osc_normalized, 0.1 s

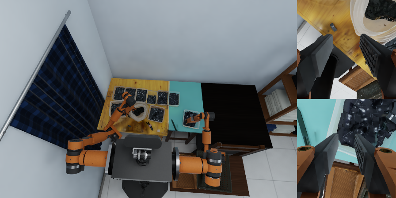R 429 -372 87, 18 9 -98, 17 -98 -6, 24. L 429 153 199, -5 -3 -100, 68 -73 -1, 40. Camera -105 -35 1535, 46 3 -89, 6 -100 0

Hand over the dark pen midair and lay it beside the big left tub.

[-0.052, 0.155, -0.007, -0.017, -0.063, 0.085, 0.27, 0.000, 0.000, 0.000, 0.000, 0.000, 0.000, -0.16]
